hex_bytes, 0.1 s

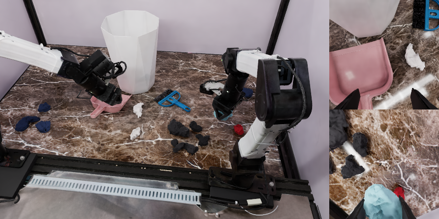R 203 674 687, -9 99 11, 66 -2 75, 44. L -201 684 787, 32 84 43, 82 -2 -57, 71. Camera 767, 0 69 72, 100 0 0

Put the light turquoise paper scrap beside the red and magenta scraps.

7888837F78067FC8069C782785681E80B7FB7EC418
